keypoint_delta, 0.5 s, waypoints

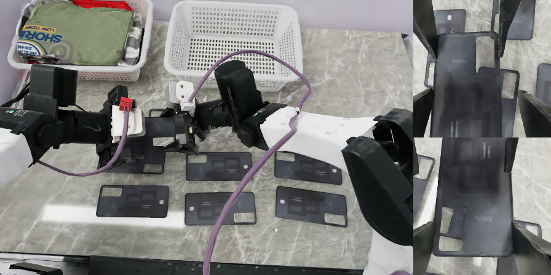R -85 586 316, -96 25 -8, -13 -17 98, 76. L -138 559 291, 79 56 24, 10 26 -96, 86. Camera 702, 0 89 46, 100 0 0

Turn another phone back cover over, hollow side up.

R506504493499505515502506489 L499506508500501495494507506
